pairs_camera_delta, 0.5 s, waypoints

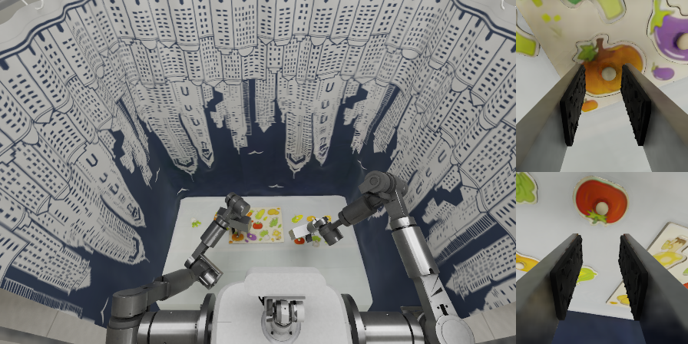R 219 314 1302, -11 37 92, -94 27 -21, 26. L -114 320 1344, 1 65 76, 93 28 -25, 26. Camera 1277, -1 -65 -76

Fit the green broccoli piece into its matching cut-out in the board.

R: position x=+4 y=+2 z=+2 rotation rx=-0.1 ry=+0.0 rz=+0.0 grip=+1 | L: position x=-81 y=-37 z=+50 rotation rx=+0.0 ry=-0.6 rz=-0.2 grip=+1
